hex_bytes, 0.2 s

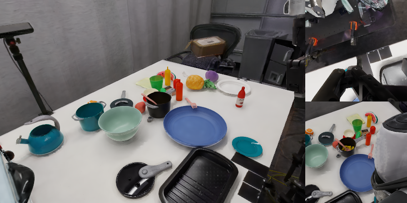R 315 211 312, 15 96 -22, -87 2 -49, 66. Camera 509, -3 54 84, 100 5 0

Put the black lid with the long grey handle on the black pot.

7348E18307DD7C695281E
